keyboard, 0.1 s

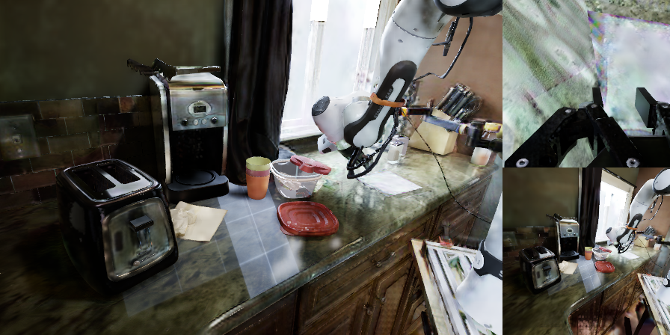R 428 365 975, 64 67 37, 50 0 -86, 40. Camera 419, 1 37 93, 100 -3 0

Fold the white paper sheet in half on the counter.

> d1 f1 w1
